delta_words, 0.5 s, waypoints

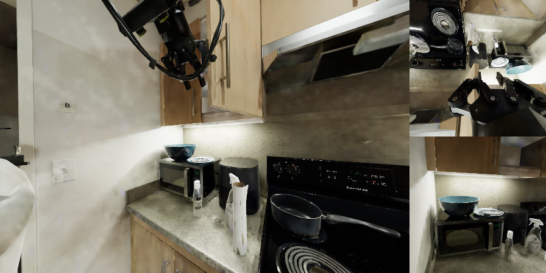R -27 -158 351, 30 72 62, -89 -3 46, 48. Camera 483, 0 0 100, 100 2 0

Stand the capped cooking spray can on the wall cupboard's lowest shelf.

R left 32 down 62 away 29 tipnear 1 cw 25 tipright 3 open 15
